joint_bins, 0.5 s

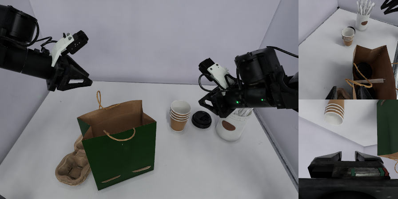R joints 44 72 77 -45 6 -3, 273 -158 313, 61 45 -65, -66 74 -11, 26. L joints -24 75 92 -58 31 24, 269 184 379, 38 -73 -57, -89 -46 0, 31. Camera -149 14 676, 75 -1 -66, 2 -100 3

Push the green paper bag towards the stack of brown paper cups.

131 167 176 92 86 78 75 127 112 85 135 115 131 88
